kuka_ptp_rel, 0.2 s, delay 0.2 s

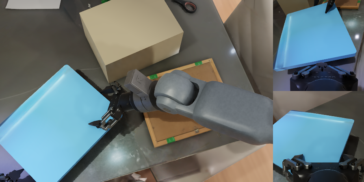R joints 24 76 -73 79 82 -26 -16, 486 238 76, 3 74 -67, 97 -18 -15, 103. L joints 143 -41 -94 -120 -32 9 42, 295 416 76, 60 -34 -72, -68 -70 -24, 0. Camera 174 93 1028, 37 2 -93, 6 -100 0

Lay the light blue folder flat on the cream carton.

R: PTP_REL {A1 1.76, A2 -0.36, A3 -0.64, A4 1.03, A5 2.09, A6 0.19, A7 0.53}
R: GRIP(100.3)
L: PTP_REL {A1 0.24, A2 -0.03, A3 -2.49, A4 -0.11, A5 -0.90, A6 0.91, A7 2.12}
